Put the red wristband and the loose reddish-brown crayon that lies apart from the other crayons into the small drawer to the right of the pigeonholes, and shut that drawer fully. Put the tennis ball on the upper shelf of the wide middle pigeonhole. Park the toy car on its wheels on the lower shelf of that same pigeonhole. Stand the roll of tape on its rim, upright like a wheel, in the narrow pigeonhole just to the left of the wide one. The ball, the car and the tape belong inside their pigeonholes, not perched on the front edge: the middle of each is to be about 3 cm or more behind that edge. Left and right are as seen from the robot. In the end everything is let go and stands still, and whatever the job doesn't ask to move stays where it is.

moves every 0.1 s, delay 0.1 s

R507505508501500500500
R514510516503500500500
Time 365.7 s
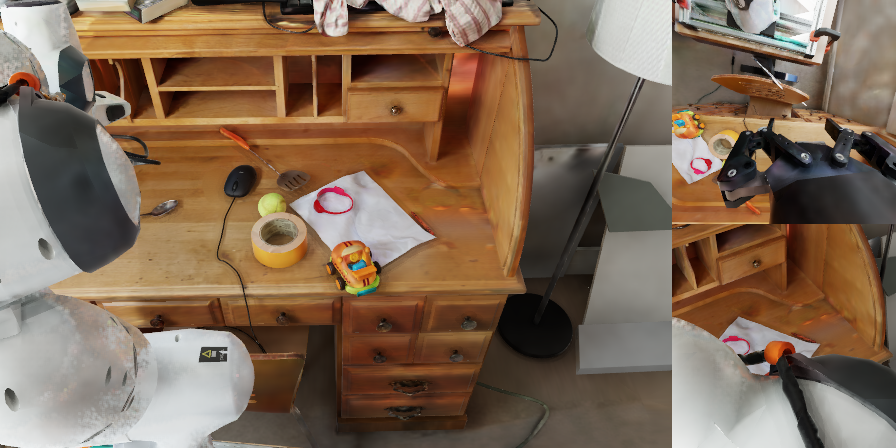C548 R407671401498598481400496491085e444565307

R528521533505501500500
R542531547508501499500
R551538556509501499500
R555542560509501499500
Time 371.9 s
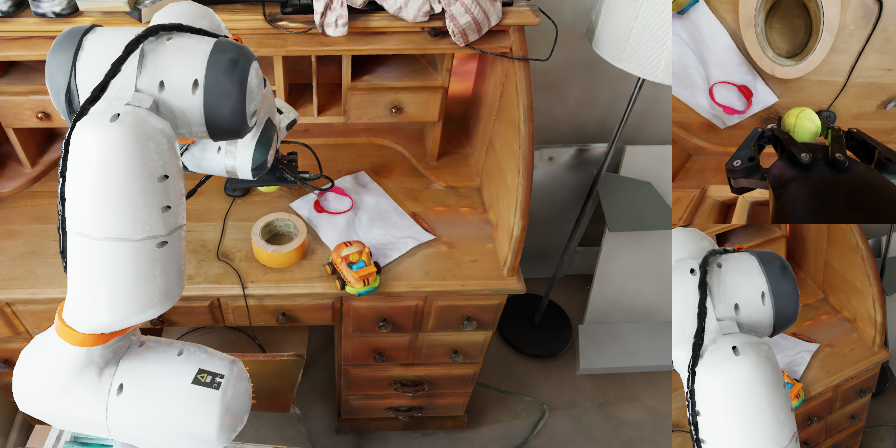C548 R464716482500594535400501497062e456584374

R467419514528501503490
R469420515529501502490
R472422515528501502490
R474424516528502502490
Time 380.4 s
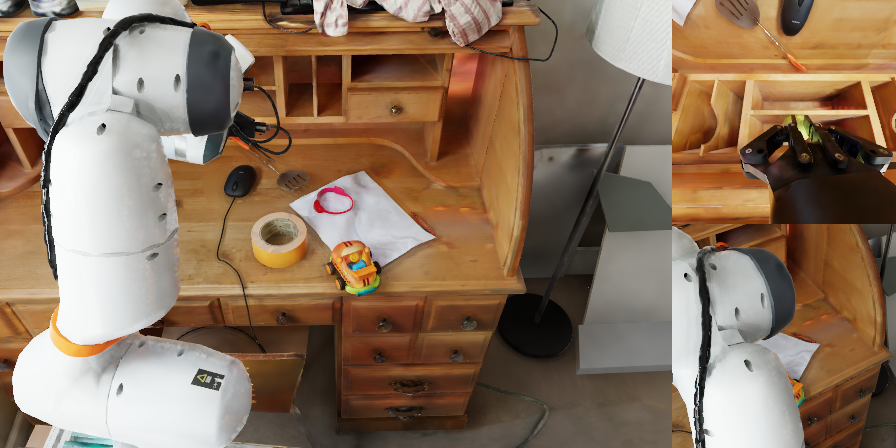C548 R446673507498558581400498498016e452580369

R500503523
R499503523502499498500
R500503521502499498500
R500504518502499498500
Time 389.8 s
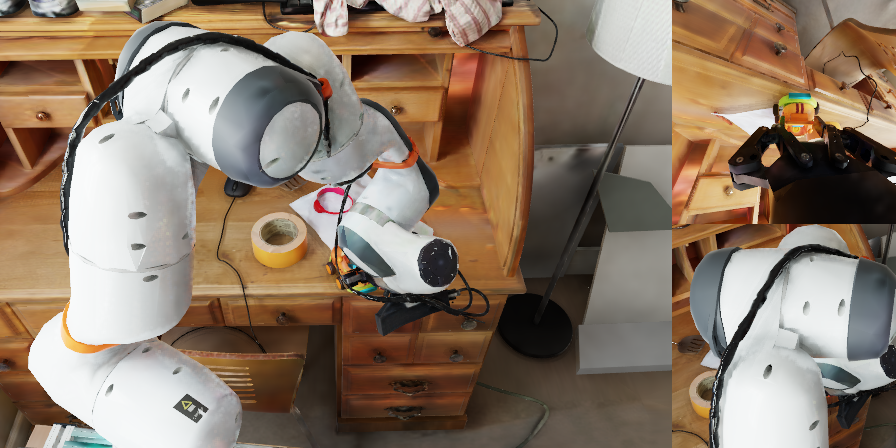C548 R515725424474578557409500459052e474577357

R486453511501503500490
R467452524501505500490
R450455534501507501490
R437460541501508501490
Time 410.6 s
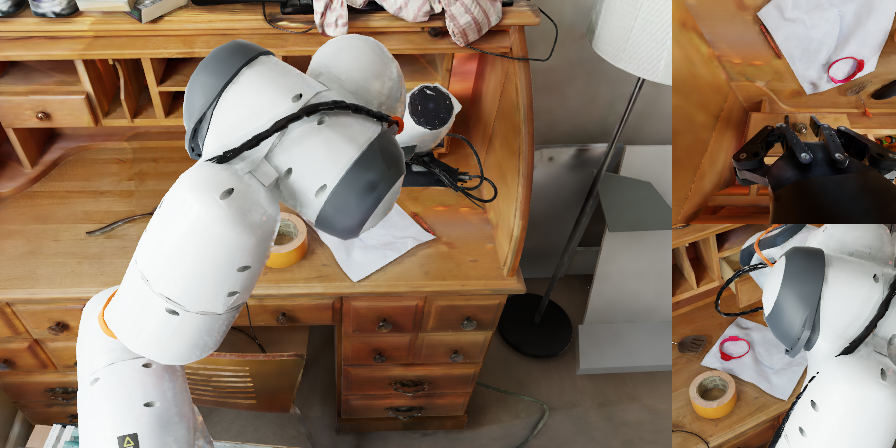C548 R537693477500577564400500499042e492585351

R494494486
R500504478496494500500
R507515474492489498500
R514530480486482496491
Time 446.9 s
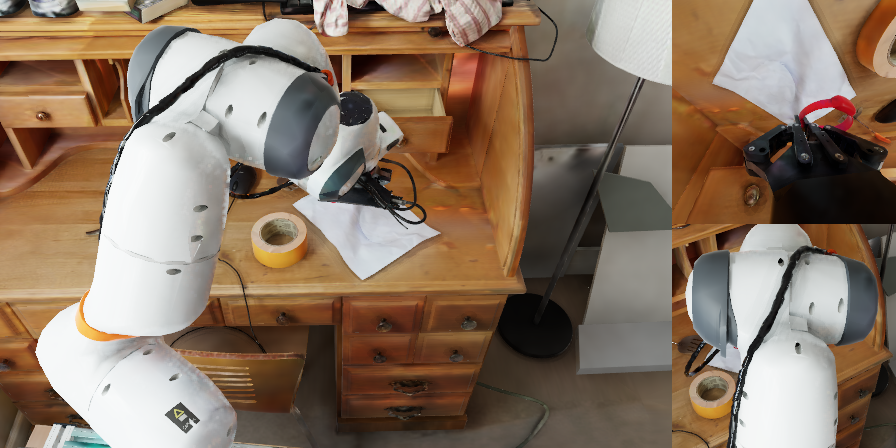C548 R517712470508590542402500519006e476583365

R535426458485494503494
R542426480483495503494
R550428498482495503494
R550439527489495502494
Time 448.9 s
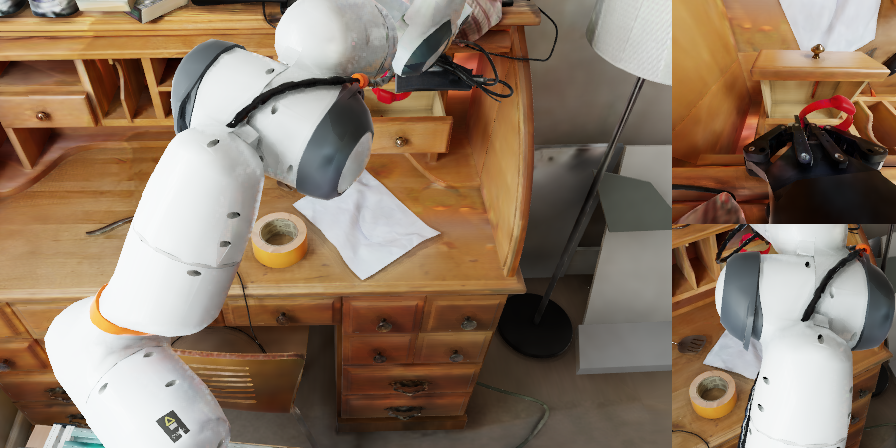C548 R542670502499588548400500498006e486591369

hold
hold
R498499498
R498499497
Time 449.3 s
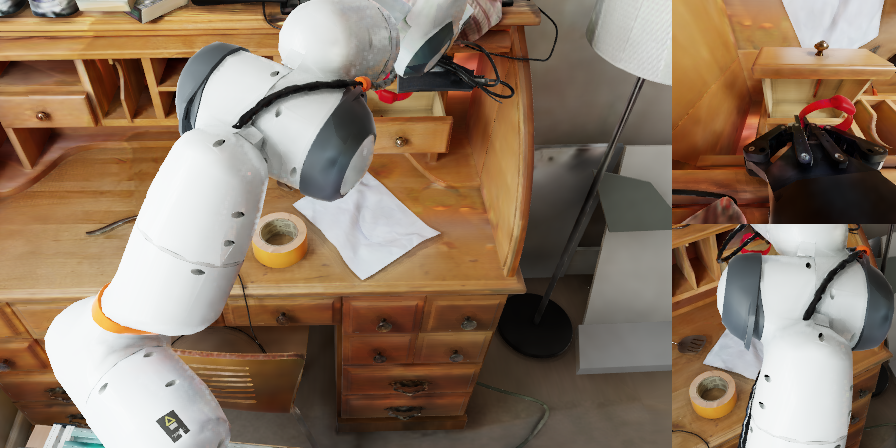C548 R543671503499587549400499498006e486593369

R498500497
R499500497
R499499497
R500499498
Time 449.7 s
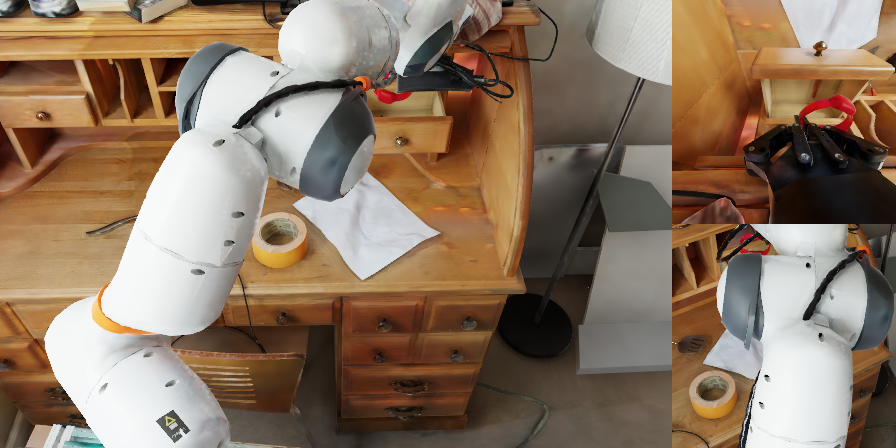C548 R543671503498587548400499498006e486593369

R500499498
R500499498
R500499498
R500499498
R500499498
R500499498
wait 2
R500501498
R500501498
R500510497
R500518496
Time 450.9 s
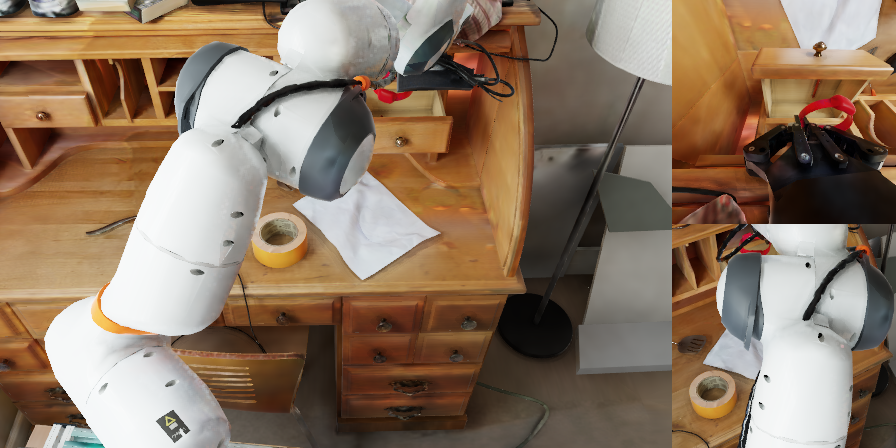C548 R543670502498588548400499498006e486592369

R500532498
R501542502
R502546506
R503548510503501498494
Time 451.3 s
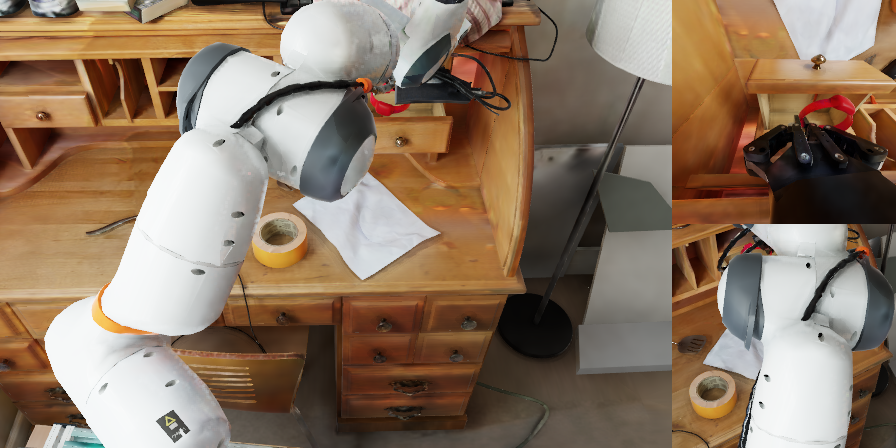C548 R542678500497589546400498498006e487593370

R503544510
R503539510
R503524510
R503512510502500498494
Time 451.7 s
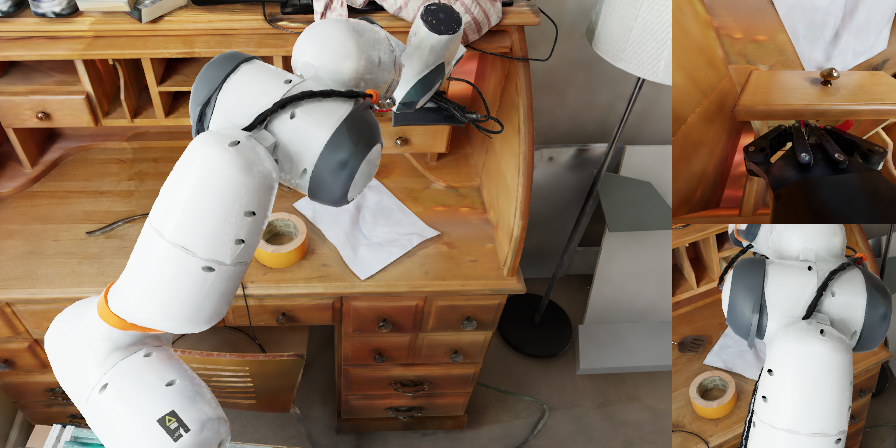C548 R542690500497589546400498498006e489597372

R503504509502500498516
R504501510503500498516
R504501510503500498516
R504501509503500498507
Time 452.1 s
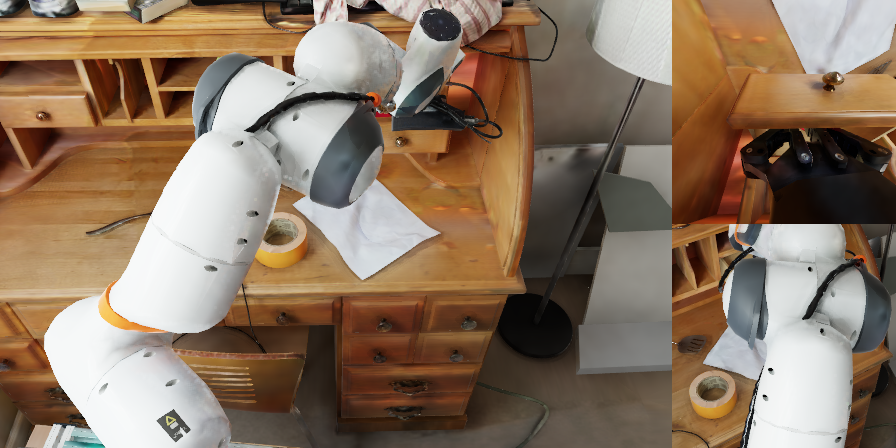C548 R542692500497589546400498498018e489598373

R503502508
R502503507
R502502506
R502501504
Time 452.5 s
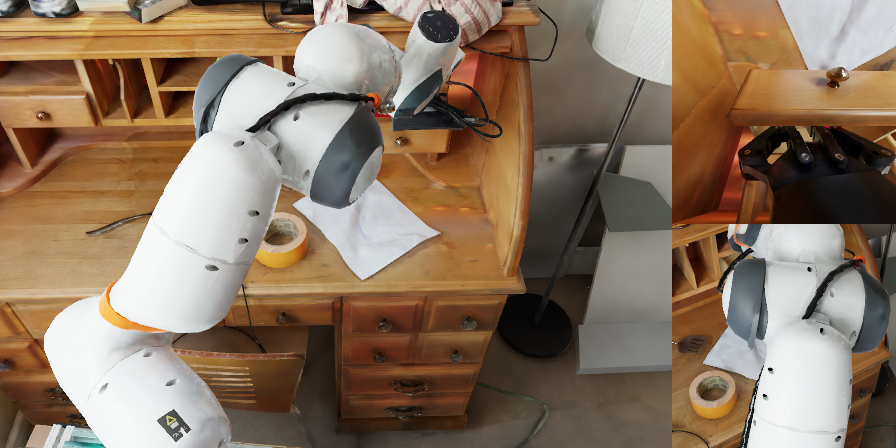C548 R542692502499588548400499498022e489599373

R501500502
hold
hold
hold
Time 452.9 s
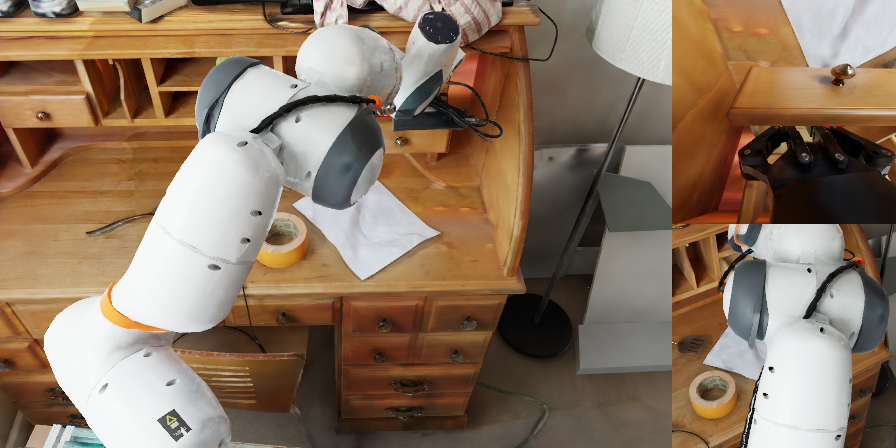C548 R543692503499587549400500498022e489599373

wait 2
R499489495
R499478492
R499459485
R499443477
R488446462500500501500
R476456449500499502500
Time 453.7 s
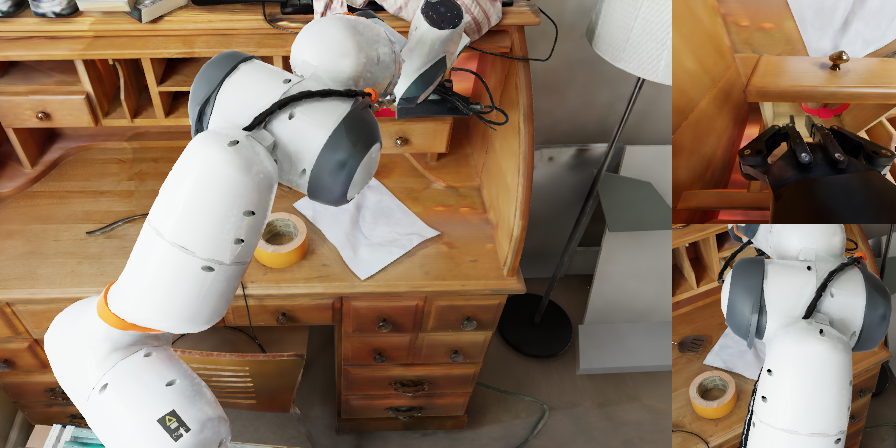C548 R545682503501586551400501499022e488595371

R458477432502499502500
R446493421504499502500
R451516423504500500495
R459534427502500499495
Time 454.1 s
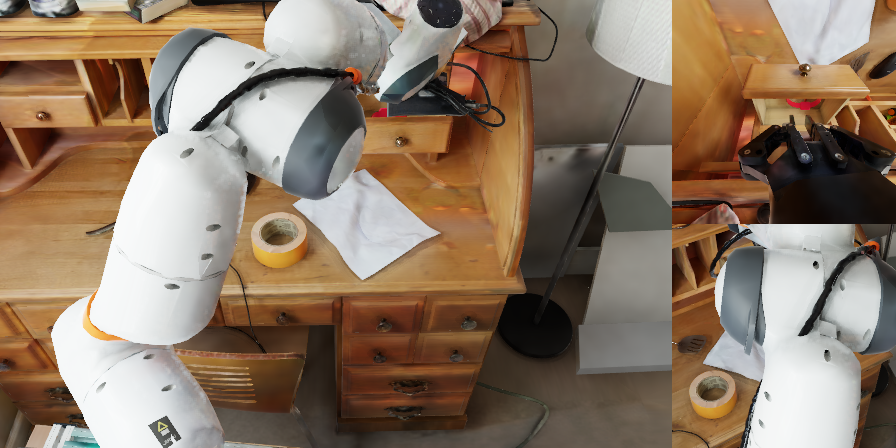C548 R536673492497582557400498498021e483583360

R474539450
R485536473498500498500
R491521503
R494509526
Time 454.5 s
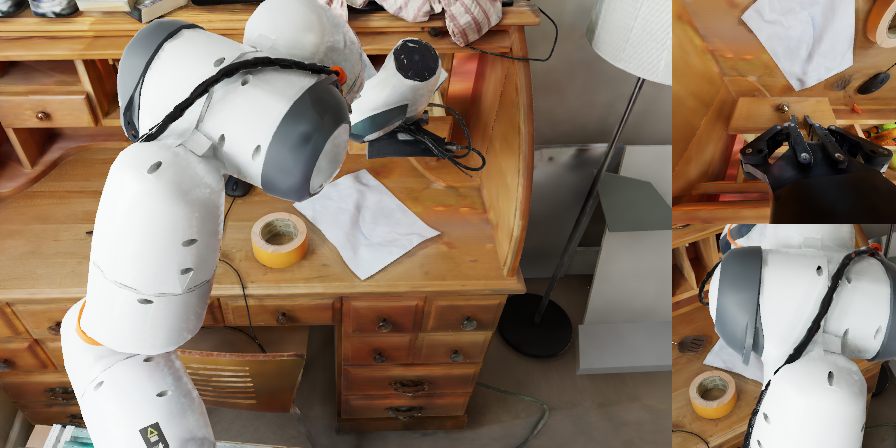C548 R529683479497582557400498498017e479578355

R496503541
R498501549
R499502553
R500502554
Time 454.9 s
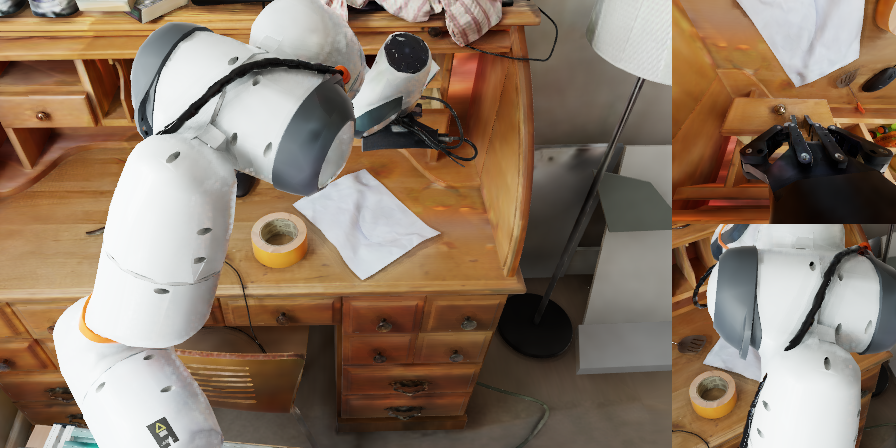C548 R527684489498582557400500497017e480582360

R501503547
R501503540
R501503530
R502502523
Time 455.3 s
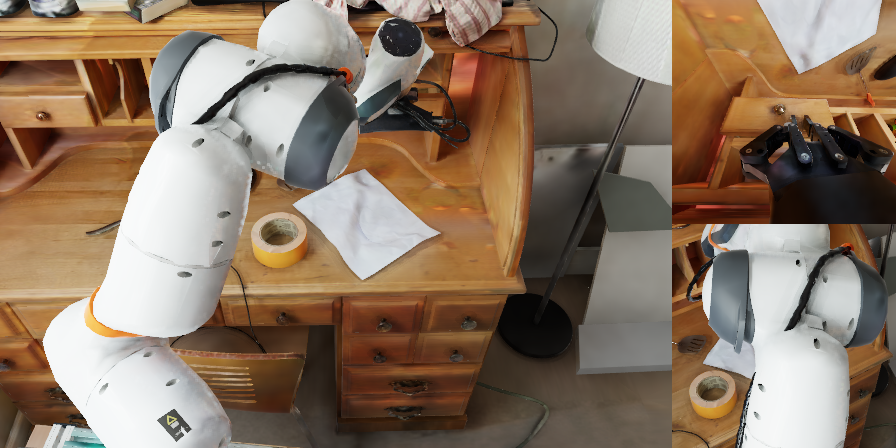C548 R527685502499581559400501497017e482588368

R502502516
R502502513
R501502510
R501501509
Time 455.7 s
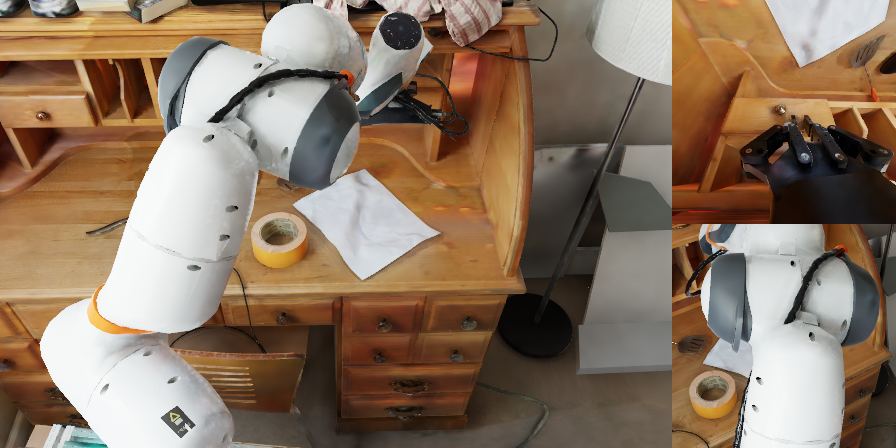C548 R527685507499581559400500497017e482592371

R500501506
R500501506
R500501506
R500501506
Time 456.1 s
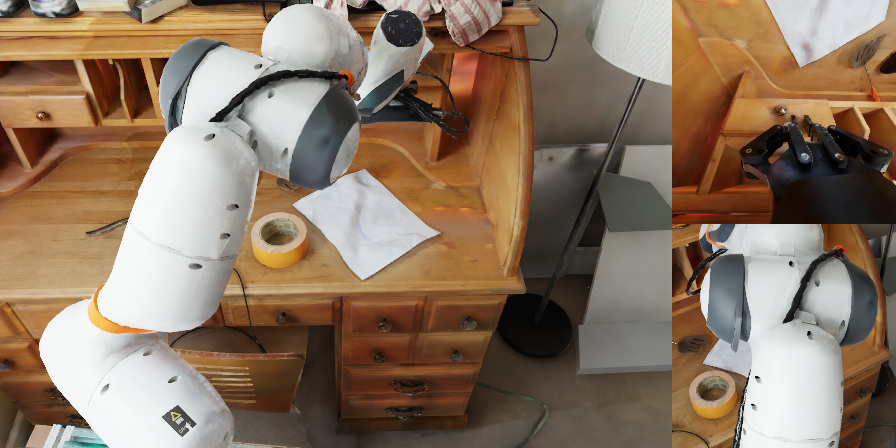C548 R527685507498581558400500497017e482592372

R500501506
R500501506
R500501506
R500501506
R500501496
R500501486
R496504467497501500500
R492507448495501500500
R475515435489500500506
R460520429484500500506
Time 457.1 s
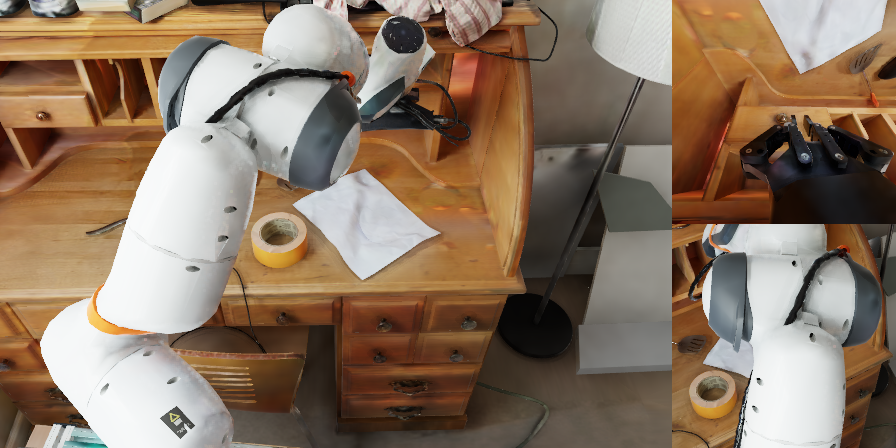C548 R527688502498583556400500498017e482590370

R448524428481500499509
R443528427478501499505
R443529426476501499509
R445529425476502499505
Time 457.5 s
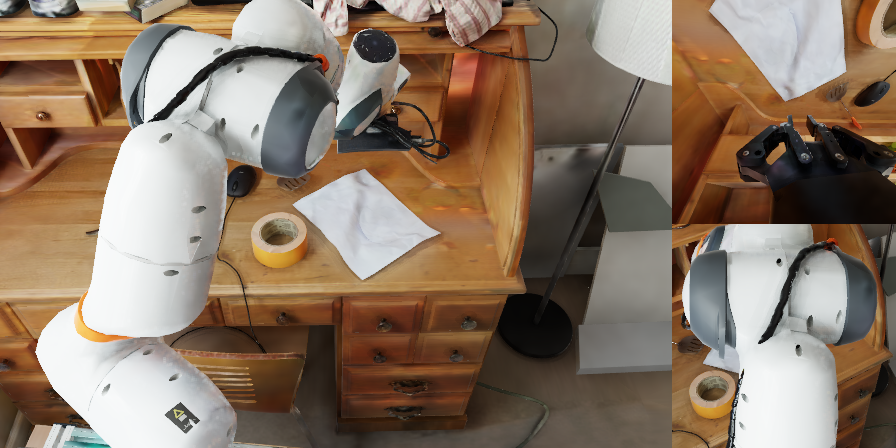C548 R514697486498591542400499496028e475583366

R449528425476502499509
R450527425476503499505
R453526427477503499509
R455525430478502498500
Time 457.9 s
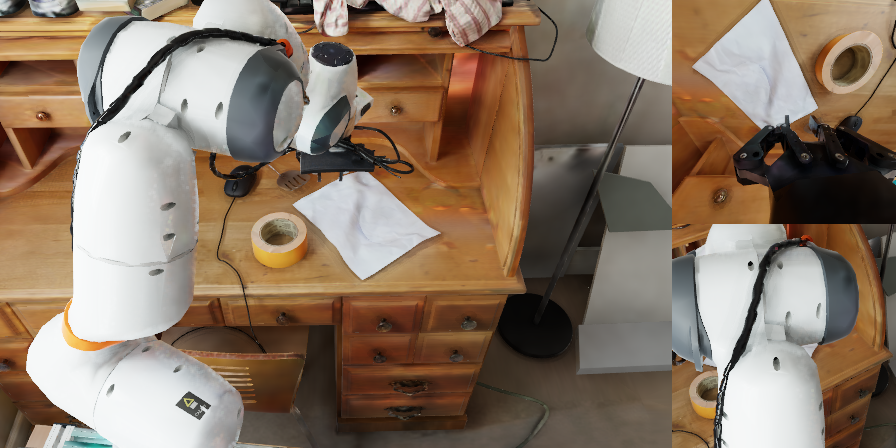C548 R497708469498598520400498496038e467579365

R464518441482502498505
R473512452485502498500
R487503466490502498500
R497497476494502498500
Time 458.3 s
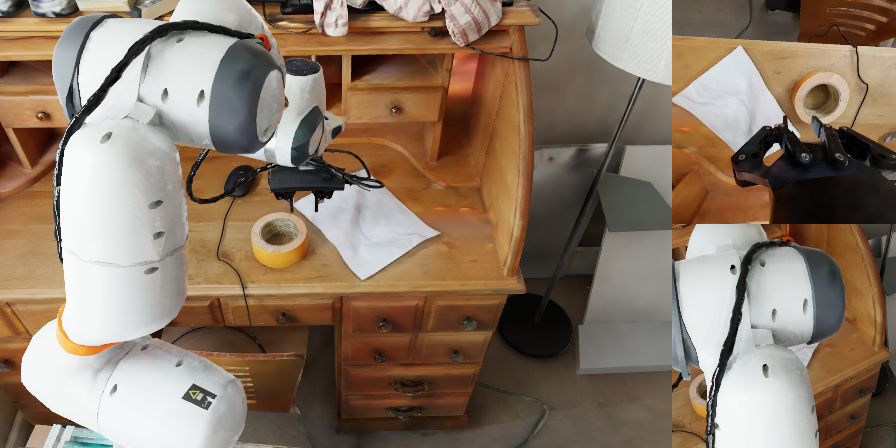C548 R485716456498600504400498496044e463578364

R502494482496502498500
R503493484496502498500
R502493485496502498500
R501493486497502498500
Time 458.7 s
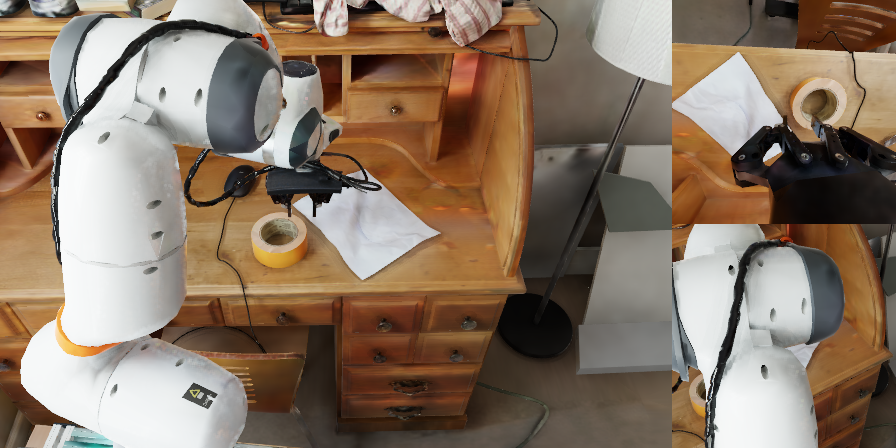C548 R485717454498600502400498497044e462578364

R500494488498502498500
R500496491
R499498495
hold
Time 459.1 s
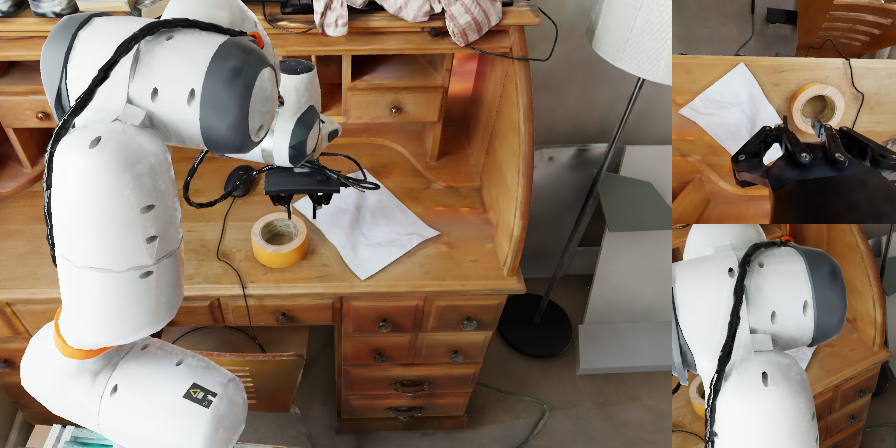C548 R485715451500600500400500498044e462576362

hold
R501502502
R501501502
R501501502
R500501502
R500501502
R500501502
R500501502
R500501502
R500501502
R500501502
R500501502
R501501502
R501501502
R501501502
R500502501
R500501501
